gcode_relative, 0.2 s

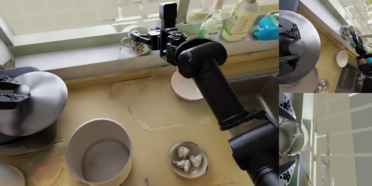R 814 -125 260, 90 20 -40, 17 -98 -11, 92. L 509 264 375, 29 -66 -70, -91 -41 1, 36. Camera 173 21 821, 52 -10 -85, -19 -98 0

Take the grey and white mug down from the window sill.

T1 G91 G1 X6.8 Y-17.1 Z1.5 A-2.6 B1.3 C-4.8 S92.4
T2 G91 G1 X0.0 Y0.0 Z0.0 A0.0 B0.0 C0.0 S23.1
